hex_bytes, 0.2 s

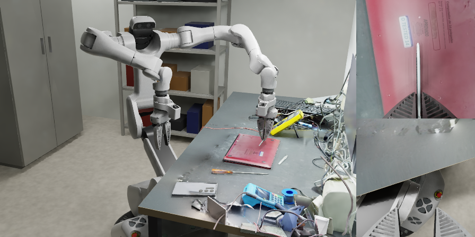R -72 714 1604, 0 100 0, -62 0 -78, 52. L 438 751 1772, 0 100 1, -88 0 47, 5. Base. Camera 810, 0 34 94, 100 0 0

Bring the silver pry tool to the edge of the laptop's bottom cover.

8008008008008008009058D18B77CC821803908FFF800800800
